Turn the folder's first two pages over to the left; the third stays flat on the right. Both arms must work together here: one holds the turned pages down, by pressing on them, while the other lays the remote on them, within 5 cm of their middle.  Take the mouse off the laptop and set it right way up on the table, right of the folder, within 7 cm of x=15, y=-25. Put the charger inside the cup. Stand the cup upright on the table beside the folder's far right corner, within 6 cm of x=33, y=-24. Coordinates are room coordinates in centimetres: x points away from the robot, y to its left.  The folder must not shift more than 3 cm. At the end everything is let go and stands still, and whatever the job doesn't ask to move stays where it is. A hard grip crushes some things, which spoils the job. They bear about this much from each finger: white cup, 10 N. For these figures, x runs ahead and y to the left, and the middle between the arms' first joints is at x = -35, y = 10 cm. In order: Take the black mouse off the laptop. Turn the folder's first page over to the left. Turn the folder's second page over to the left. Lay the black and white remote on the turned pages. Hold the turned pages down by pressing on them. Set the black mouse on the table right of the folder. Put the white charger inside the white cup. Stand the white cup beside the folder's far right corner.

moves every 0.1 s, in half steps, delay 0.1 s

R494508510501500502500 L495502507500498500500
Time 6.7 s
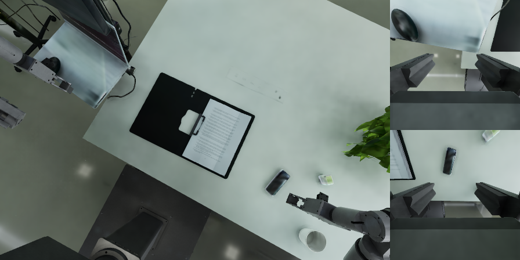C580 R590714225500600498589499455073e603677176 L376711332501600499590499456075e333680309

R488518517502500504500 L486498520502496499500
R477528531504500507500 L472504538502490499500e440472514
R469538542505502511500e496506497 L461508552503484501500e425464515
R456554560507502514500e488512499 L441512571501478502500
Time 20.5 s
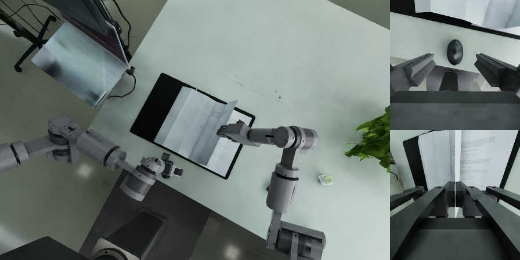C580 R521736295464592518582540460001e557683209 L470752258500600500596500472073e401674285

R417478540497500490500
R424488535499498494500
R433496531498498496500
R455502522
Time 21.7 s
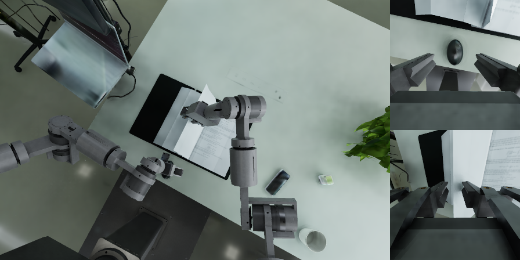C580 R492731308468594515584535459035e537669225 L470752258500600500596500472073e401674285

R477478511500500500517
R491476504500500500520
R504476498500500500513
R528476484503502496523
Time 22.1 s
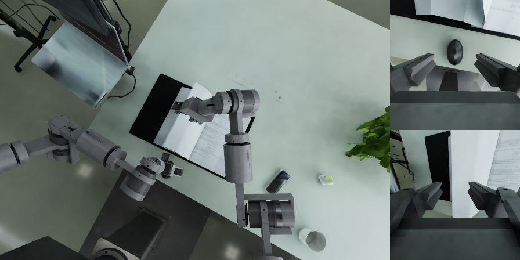C580 R489727309469594515585535460056e536667225 L470752258500600500596500472073e401674285

R548474470504504494518e515534477
R574500451505508488513e526562454
R593526439509512482505
R604538431510514480500
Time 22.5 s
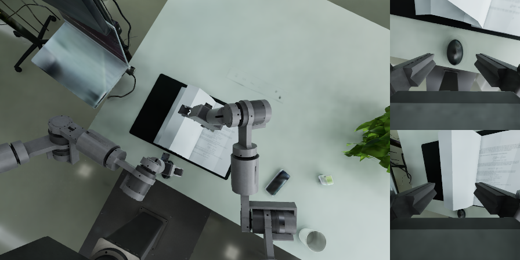C580 R503725301478595522585530457071e541676218 L470752258500600500596500472073e401674285

R603538429511512481500
R605536428511512481500
R605536428508514480500
R604536431510514480500
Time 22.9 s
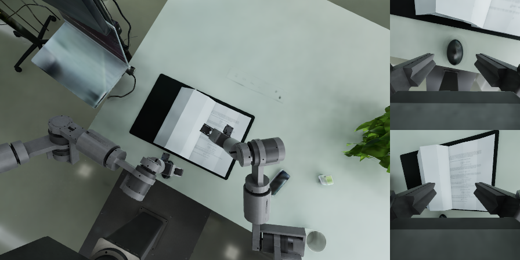C580 R525732287494595531584522451071e552690201 L470752258500600500596500472073e401674285

R605536428510514480500
R605536428510514480500
R606534430510512480500
R605534428510512480500
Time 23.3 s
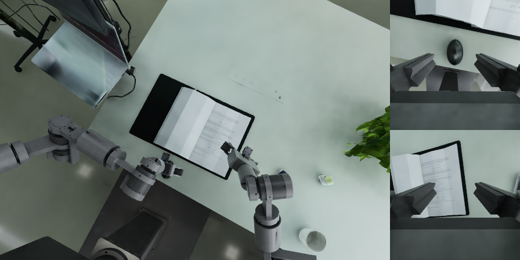C580 R548739272511592538582513444071e563699181 L470752258500600500596500472073e401674285

R605534428510514480500
R605534428511514481500
R604534431511512481500
R602534430510512480500
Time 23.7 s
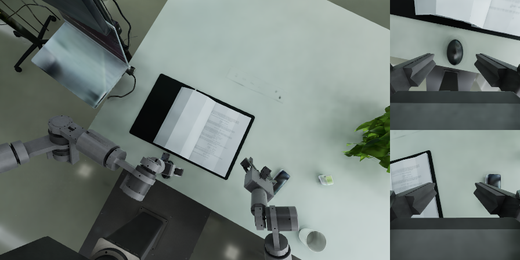C580 R570746258528585544578507437071e572701158 L470752258500600500596500472073e401674285

R598532432508512480500
R577526444506508486500
R561518457505506488500
R546514466505506491500
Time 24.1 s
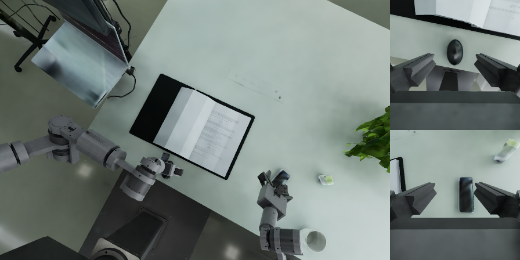C580 R587751247541579546574502432071e578699139 L470752258500600500596500472073e401674285

R536512473504506494500
R518506487
R506502495
hold
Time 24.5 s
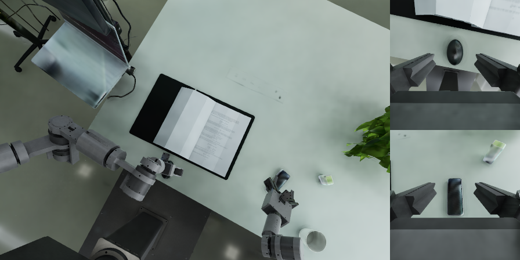C580 R591753243544577546572501431071e579698133 L470752258500600500596500472073e400674286

hold
R498510501 L500500509500500496495
R498520501 L496502520500502491495
R500542500500498500500 L490508543500504482479
R500558500 L488512562500506473482
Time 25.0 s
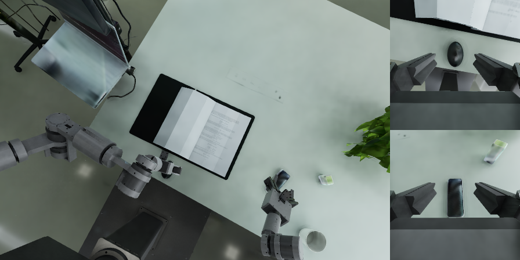C580 R592757244544576547572501431071e579698132 L470752262507600500595493470063e392676291

R500558496500498500500 L480516587502508463462e361530575
R499552498 L475518604504510454475e325530570
R499538498 L471532605505508455466
R497524499 L471544596503508461484
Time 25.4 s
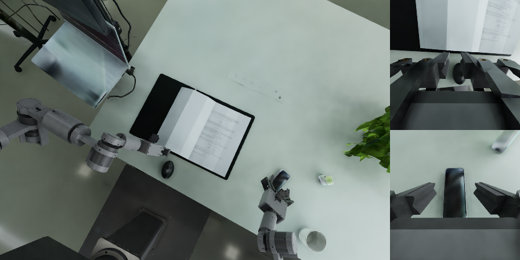C580 R592767244544576548573501432071e577698130 L466756282538593500586465464013e365682302

R500512500500498500460 L481548556500504478488
R500502500500500500460 L488548521499500494500
R500500500500500500460 L500536500
R500500500500500500460 L499528498
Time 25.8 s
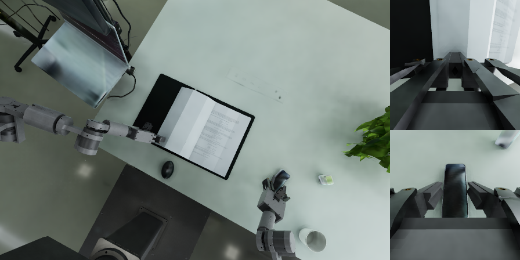C580 R591769244543576548573501432048e577699130 L464765291547588500582456462000e348685303

R502500499500500500460 L499520498
R500500500500500500460 L500512500
R500490500 L500510500e499510489
R499480498 L500508500e499510489
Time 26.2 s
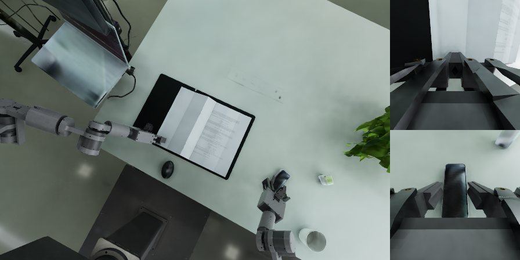C580 R591768244543576548573501432048e577698130 L465767290548588500581455462000e347686302

R500462500 L499508498
R500448500 L498506501
R501456502 L498506501
R501470502 L498508501
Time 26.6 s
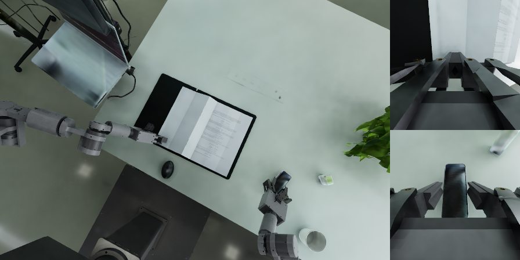C580 R591760243543577547574500432048e578698130 L466768291549587500580454462000e347687301

R502486499 L496506502
R502496499 L496506500
L500500500500500500500
L500500500500500500500
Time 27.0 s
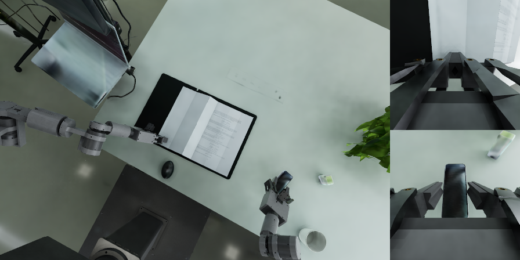C580 R591759243543577548574500432048e579698131 L466767291550587500580454462000e348687301

L493500499
L497494499
hold
hold
hold
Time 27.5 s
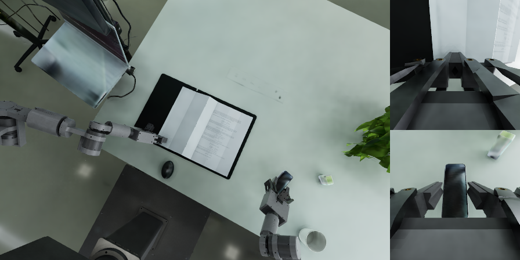C580 R591759243543577548574500432048e579698131 L465767290549587500580455461000e348687301

hold
L500502500
hold
L500502500
L500502500
L500504500
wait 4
R492498506500496500490
R484494512500492500490 L498504501
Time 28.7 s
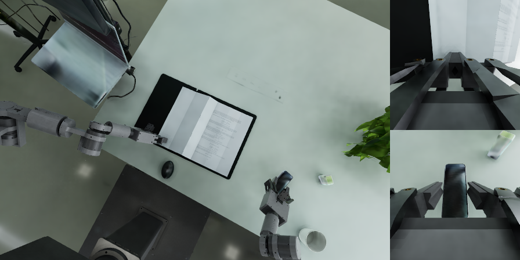C580 R590758243543577548574500433048e579698132 L466768290549587500580455462000e348687301

R463486525497484499490
R445480538495478498490
R424476555495470498490
R409474564495462498490
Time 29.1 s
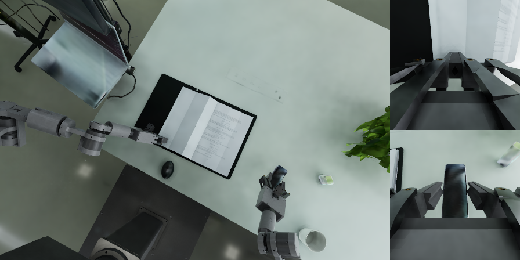C580 R578754253534578553586496449048e580698140 L466768290549587500580454462000e348687301

R401478571495458498490
R397484572495458498490
R396490573493458499490
R396494573493458499490
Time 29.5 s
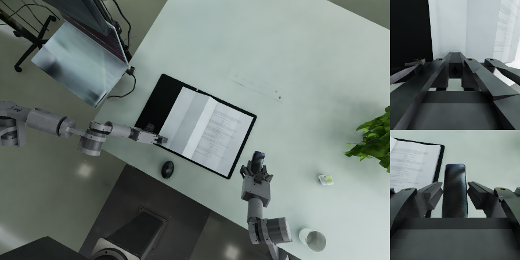C580 R558751266520580557597493476048e579699154 L466768290549587500580454462000e348687301

R396496573495458498490
R396498573494456496490
R396498573492456497490
R394496574493458499490
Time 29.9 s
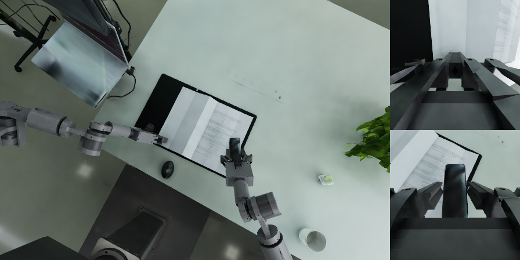C580 R534751282501583555599490513048e575697175 L466768290549587500580454462000e348687301

R397496572493458499490
R394496574493458499490
R394496574495458498490
R393498572495458498490
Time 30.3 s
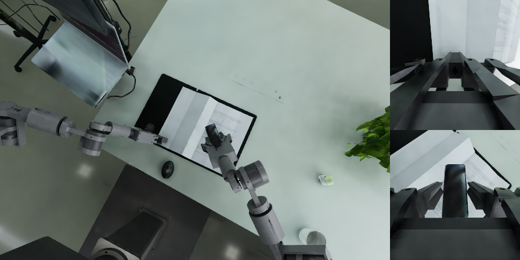C580 R514752296488586549591489541048e568692193 L466768290549587500580454462000e348687301

R395504572493458499490
R393506572493458499490
R411522559494466501490
R429538546496474500490
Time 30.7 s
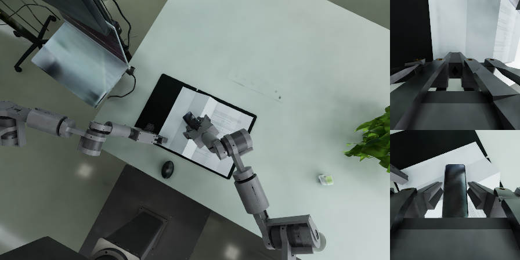C580 R493754310475588540574491567048e556684209 L466768290549587500580454462000e348687301

R464546522497488499490
R487544502
R497532499
R499522498e484510490
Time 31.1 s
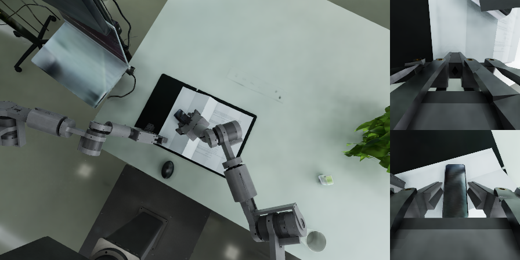C580 R489763312474589537570491571048e548682214 L466768290549587500580454462000e348687301

R500510500500500500520e485510492
R499506498500500500520
R500502500500500500518
R500500500500500500509
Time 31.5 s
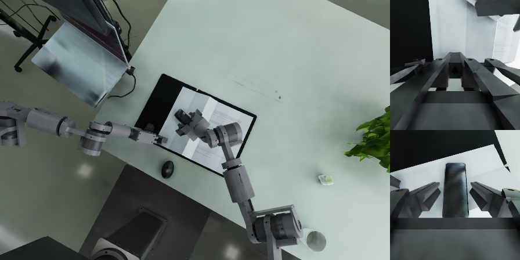C580 R489764313473589537570491571063e547683213 L466768290549587500580454462000e348687301

hold
hold
R502490499
R503480496
R504452494
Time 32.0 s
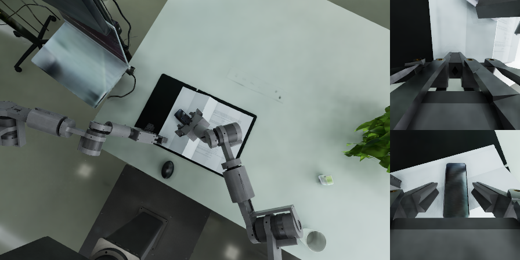C580 R488762312473589537570491571063e548683213 L466768290549587500580454462000e348687301

R506430490
R492438457490522498500 L500492500
R478450424479544499500 L500480500
R462478405477552498506e438522483 L488458503
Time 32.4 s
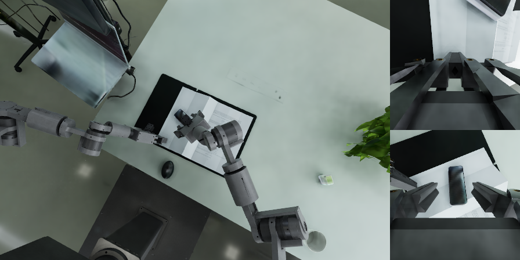C580 R487749303479592534581497558063e546683212 L465767289548588500581455461000e346686302

R459506398474558497506e420524477 L479438508
R456514397472558498507 L447434519
R454514393472558498506 L418432529
R455514395472558498506 L404434536
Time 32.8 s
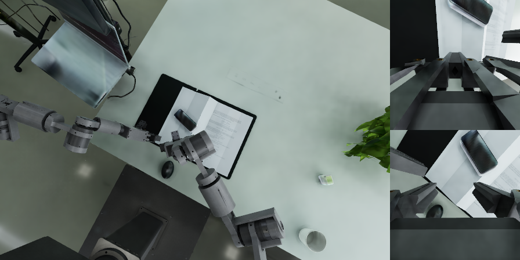C580 R479752281494598520599503516067e532686208 L455753292549587499580455461000e338681306

R454514396472558498505 L403432534e406470513
R461510412477548498506 L403434534e404470505
R468508429481538498505e471498494 L403436530
R477506453488526499505e490496503 L419446526
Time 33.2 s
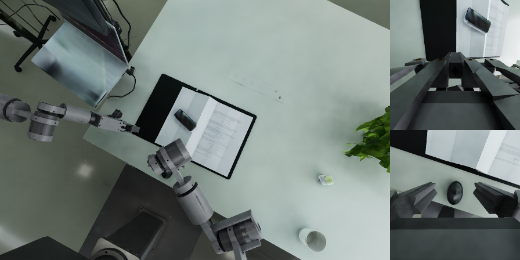C580 R470755261499600503597502475070e520687205 L433737300549587500581455462000e319677306

R488504470493514499500 L434456524
R495502485496508500500 L456470515
R498500496 L472486502
Re512496510 L488496497
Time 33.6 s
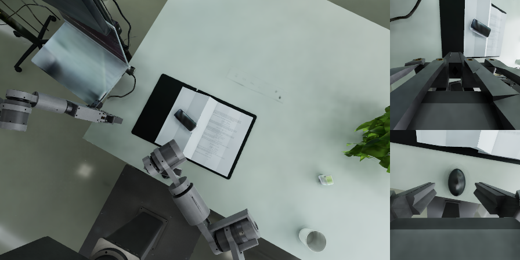C580 R469755258499600501596501470071e519687205 L424731303548588499581456461000e313682299

Re511496508
Le499498503
Le492490511
Le491488513
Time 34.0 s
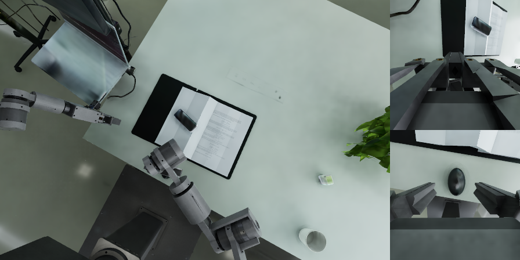C580 R469755258499600500596501470071e520686206 L423731303548588499581455462000e315688293

Le491486513
R501510497
R501518497
R503540496
R504558494
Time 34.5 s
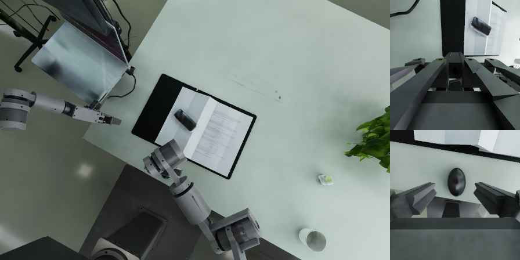C580 R469759258499600501595501470071e520687205 L424731303548588499581455462000e316688292

R503558492e517510494
R502552495e518506500
R504536498
R502522499
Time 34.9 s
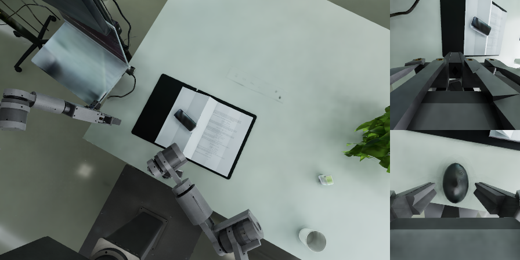C580 R470769257499600501595501470071e522689203 L424731303548588499581455462000e316688292

R500512500500500500460
R500506500500500500460
R500502500500500500460e511496508
R500500500500500500460e512496510
